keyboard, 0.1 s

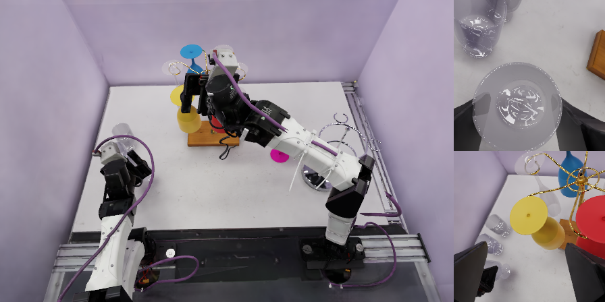R -85 543 522, -45 24 86, 87 35 36, 87. L -330 822 459, -23 43 87, 86 -33 39, 68. Camera 954, -2 84 53, 100 2 0

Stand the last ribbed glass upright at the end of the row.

R> a7 r1 w2 i1 e1 l1 L> a12 f2 s1 k1 j2 x41
